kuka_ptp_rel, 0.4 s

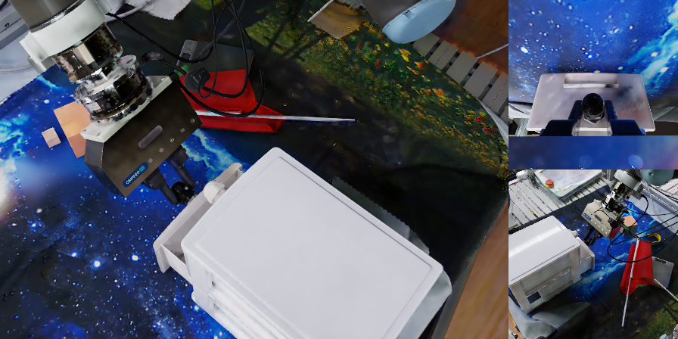R joints -27 -77 102 -97 -56 60, 547 54 82, 2 61 -79, -100 4 0, 25. Camera 775 327 754, -41 -28 -87, -61 79 4

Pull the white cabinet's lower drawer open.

PTP_REL {A1 -2.09, A2 0.68, A3 -1.11, A4 1.70, A5 -0.70, A6 -2.35}
GRIP(13.8)
